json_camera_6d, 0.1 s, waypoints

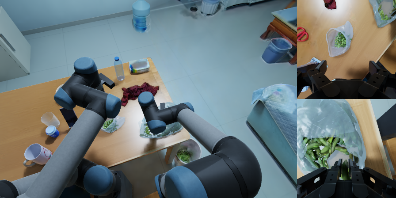R 43 150 1010, 20 53 83, 4 84 -55, 14. L -239 38 846, -2 56 83, 77 54 -35, 85. Camera 1027, 0 -55 -84
{"right": {"position": [0.043, 0.150, 1.010], "rotation": [0.980, -0.143, -0.140, 0.044, 0.837, -0.546], "gripper": 0.014}, "left": {"position": [-0.239, 0.038, 0.846], "rotation": [0.639, -0.629, 0.443, 0.769, 0.536, -0.349], "gripper": 0.085}}

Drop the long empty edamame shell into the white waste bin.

{"right": {"position": [0.045, 0.151, 1.008], "rotation": [0.981, -0.138, -0.136, 0.041, 0.836, -0.547], "gripper": 0.014}, "left": {"position": [-0.239, 0.038, 0.846], "rotation": [0.639, -0.628, 0.443, 0.769, 0.535, -0.349], "gripper": 0.085}}
